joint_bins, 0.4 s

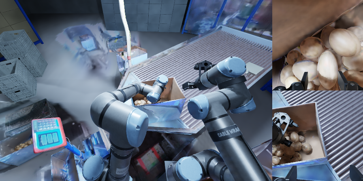R joints -71 -54 -111 -78 83 15, 377 -302 450, 47 2 -88, 2 -100 -1, 88. L joints -116 -112 -98 -56 105 0, 527 -81 140, 18 20 -96, -42 -87 -26, 54. Camera -114 15 973, 67 2 -74, 2 -100 -1

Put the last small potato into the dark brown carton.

128 128 128 128 128 128 255 134 135 127 122 126 192 158
